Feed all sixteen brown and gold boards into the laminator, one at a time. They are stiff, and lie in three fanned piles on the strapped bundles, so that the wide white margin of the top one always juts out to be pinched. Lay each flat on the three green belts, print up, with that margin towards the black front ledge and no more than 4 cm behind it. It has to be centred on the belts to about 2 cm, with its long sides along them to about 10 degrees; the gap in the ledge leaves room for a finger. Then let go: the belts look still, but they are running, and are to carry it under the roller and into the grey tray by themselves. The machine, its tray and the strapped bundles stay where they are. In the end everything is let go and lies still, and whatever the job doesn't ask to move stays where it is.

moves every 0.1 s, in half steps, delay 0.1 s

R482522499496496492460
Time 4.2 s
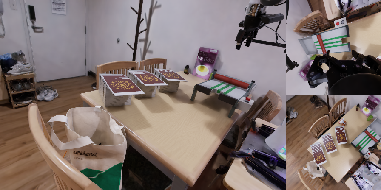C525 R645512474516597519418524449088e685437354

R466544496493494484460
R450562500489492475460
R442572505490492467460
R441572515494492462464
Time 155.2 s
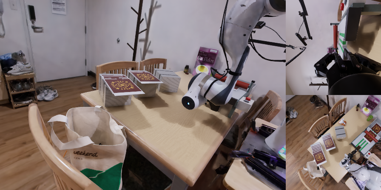C525 R622572469566499575500600501031e614461399

R428456464494472498500
R425462470494468498500
R421468478496462496500
R417472482496460496500
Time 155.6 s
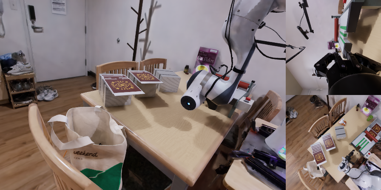C525 R608568464555501584499600499031e615458394

R415478484496458496500
R413482486496458496500
R412486488494456496500
R412492488494458496500
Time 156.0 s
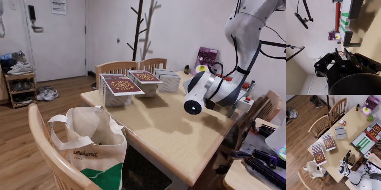C525 R593567462536500593500600500031e615457390

R412496488494458498500
R412498488494458498500
R411502488494458496500
R411504486494458496500
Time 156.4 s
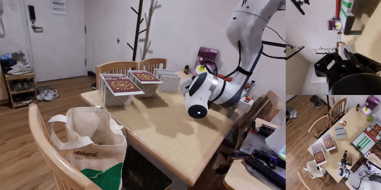C525 R578567460516500599500600500031e614457388

R411506486494460496500
R411510486496460496500
R411514488496460496500
R410518490498462496500
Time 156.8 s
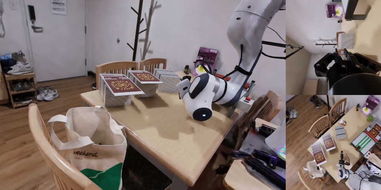C525 R563568458495501600500600500031e613457387

R408522491498464496500
R406524493498464498500
R404528497498466498500
R406528501500470498500
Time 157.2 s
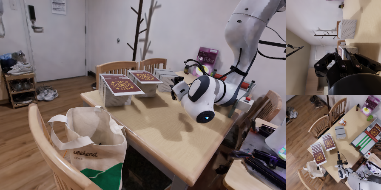C525 R549570456476500597501600500031e612459387

R434524505500478500500
R440526507498484500500
R446526507498486500500
R448524507498488500500
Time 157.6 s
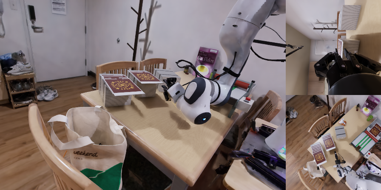C525 R540572456467499594501600501031e609462388

R454522508498490500500
R461522510498492498500
R467520510498494498500
R473518511
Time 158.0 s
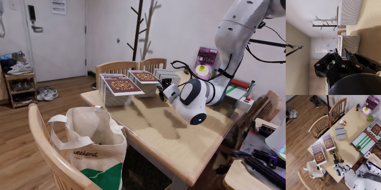C525 R534574456464499593500600501031e607465389

R475516511
R477516511
R477516511
R479514511
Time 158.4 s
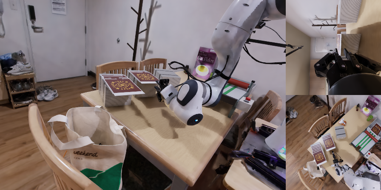C525 R531575457463499593499600501031e606467389

R486512509
R490508507498498494500
R492508506498498494500
R494506506498498494500
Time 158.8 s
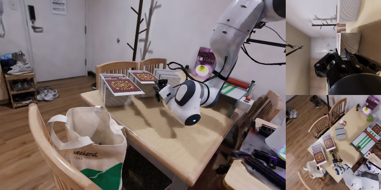C525 R530576458463499593498600501031e605468390

R496506506498498494500
R496504504
hold
hold
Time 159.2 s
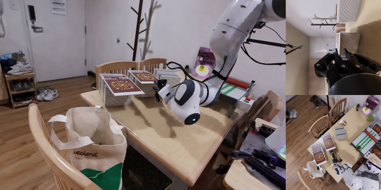C525 R529577458463500593501600500031e605468390

hold
hold
hold
hold
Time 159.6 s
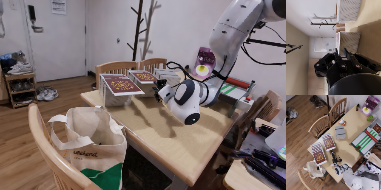C525 R529577458463500593501600500031e605468390

hold
hold
hold
hold
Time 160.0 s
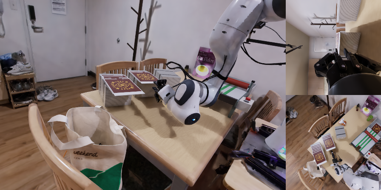C525 R529577458463500593501600500031e605468390

hold
hold
hold
R495498518
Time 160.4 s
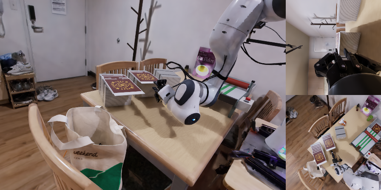C525 R529577458463500593501600500031e605468390

R486498535
R482498545
R482502549
R486506535
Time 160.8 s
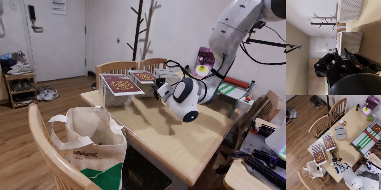C525 R527576463462500593501600500031e605468391

R491510522
R496514510
R496514504
R498514502
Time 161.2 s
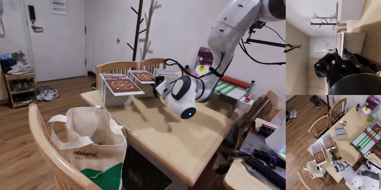C525 R526576465462500593501600500031e605469392

R498512502
R498508502500500500469
R498502502500500500469
R500498502500500500472
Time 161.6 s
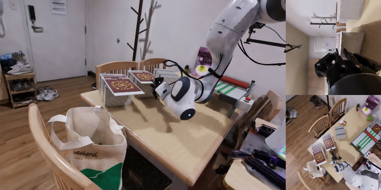C525 R526577466462500593501600500019e604470392

R500498500500500500482
R502498498500500500491
R502498496
R502498496
